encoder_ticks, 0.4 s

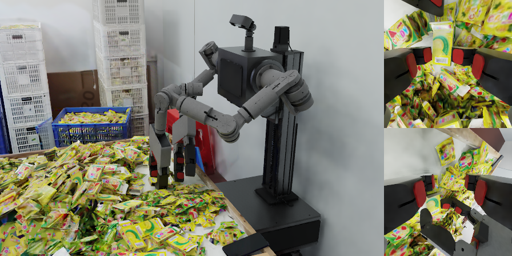R joints 146 -97 -143 -92 -132 -84 67, 382 146 55, 21 63 -75, -17 78 60, 104. L joints -144 -93 140 -68 -49 94 128, 503 133 28, -1 -26 -97, 4 97 -26, 29. Camera 903 1675 883, -32 -88 -34, -94 34 0
3706,949,421,996,542,1095,2811,104,411,995,3646,1277,1485,3119,3506,29

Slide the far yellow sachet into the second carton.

3697,945,419,986,517,1088,2834,106,410,995,3646,1275,1484,3122,3503,19
